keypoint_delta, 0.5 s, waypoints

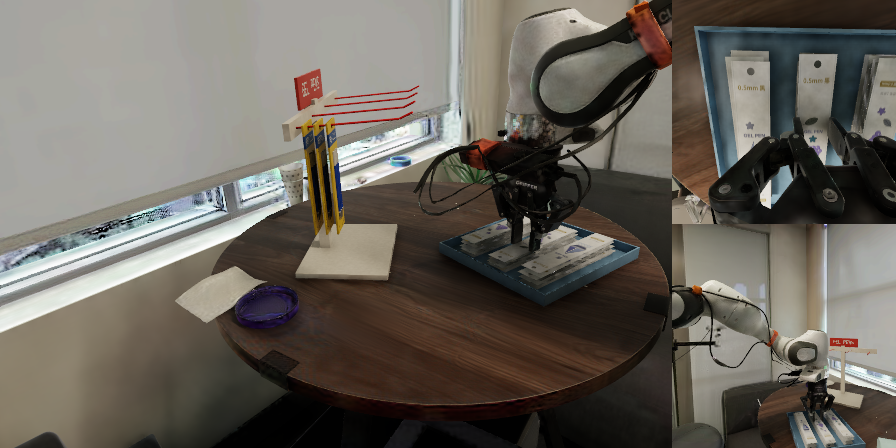R 288 349 674, 0 100 0, -51 0 86, 32. Camera 386, -4 39 92, 100 9 0

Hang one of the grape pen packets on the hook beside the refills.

R515451502452499523488497469
